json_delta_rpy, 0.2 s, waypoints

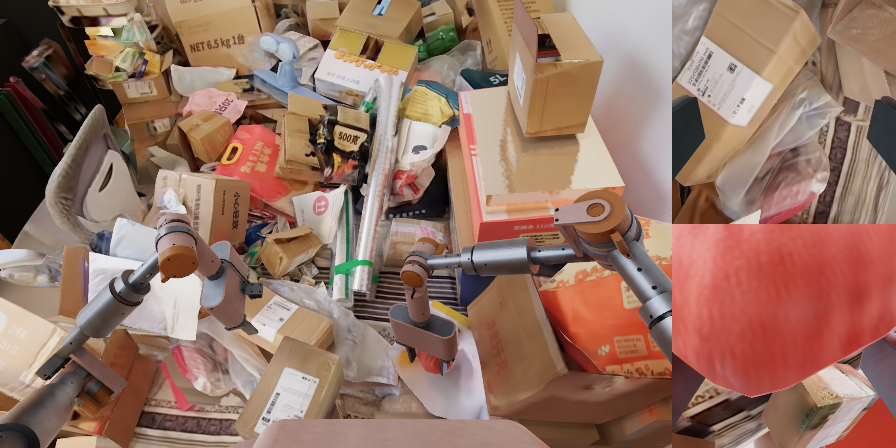R 401 -163 148, -18 -21 -96, -51 -82 27, 70. L 440 226 313, 3 -25 -97, -100 -9 0, 78. Camera 8 24 1074, 67 3 -74, 1 -100 -2

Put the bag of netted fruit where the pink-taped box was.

{"right": {"position": {"x": 48.4, "y": 26.5, "z": -3.4}, "rotation": {"roll": 2.3, "pitch": -8.5, "yaw": -3.7}, "grip": 0.71}}
